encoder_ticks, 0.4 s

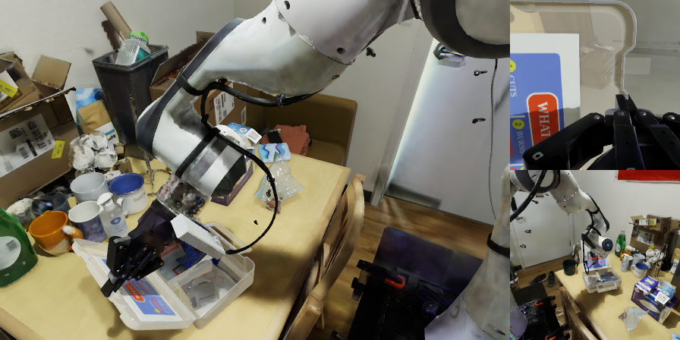R joints 13 23 -2 -122 92 128 -49, 585 265 181, 23 83 -51, 14 48 86, 4. Camera 214 420 673, 39 -70 -60, -88 -48 0
2192,2315,2021,655,3092,3510,1488,4

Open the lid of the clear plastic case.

2015,2381,2004,623,3154,3150,1306,0
